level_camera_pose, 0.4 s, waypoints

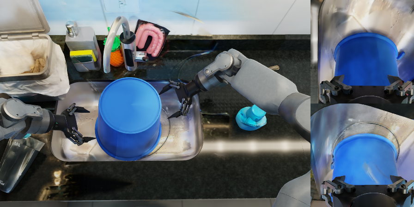R 39 856 365, -72 66 -22, 31 2 -95, 102. L -214 824 278, 57 79 21, -31 -3 95, 101. Camera 1019, 1 92 40, 100 -1 0
R510714341428566478531502405102 L447706319557579521469497595101

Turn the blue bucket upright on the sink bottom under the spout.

R508720341428566478531502405103 L448713322557579521469498595101
